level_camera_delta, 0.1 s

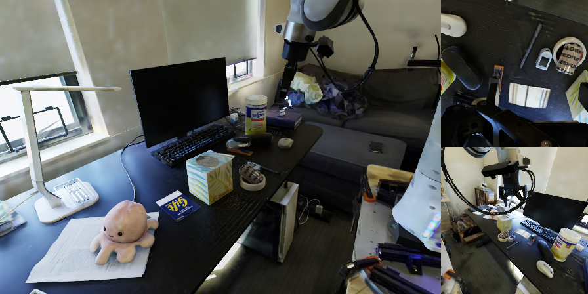R 207 199 791, -11 97 19, -36 14 -92, 88. Camera 519, -2 44 90, 100 5 0

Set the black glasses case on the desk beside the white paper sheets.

R507515535498494504500
